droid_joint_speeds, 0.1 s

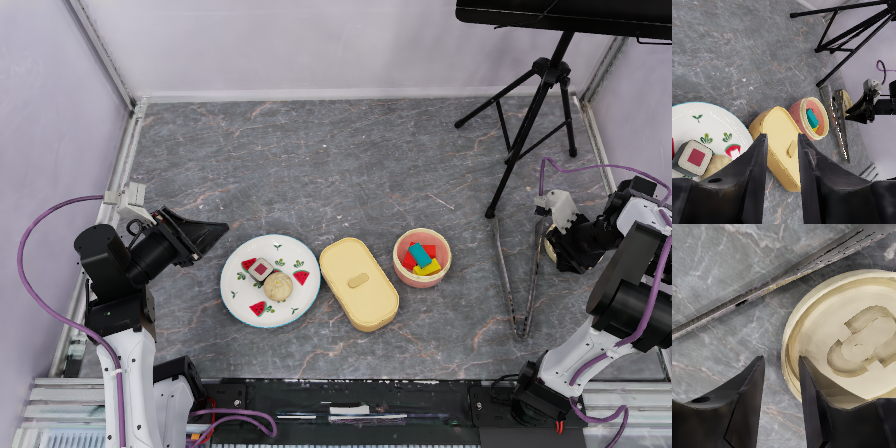R joints -30 98 59 -46 -24 -77, 282 -420 28, 28 31 -91, 75 -66 0, 27. L joints 20 38 29 -8 52 -36, 247 237 230, 82 -54 -18, -25 -62 74, 21. Camera -169 7 969, 49 3 -87, 1 -100 -3

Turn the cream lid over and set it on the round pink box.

[0.00, 0.00, 0.00, 0.00, 0.00, 0.00, 0.72, 0.00, 0.00, 0.00, 0.00, 0.00, 0.00, 0.75]
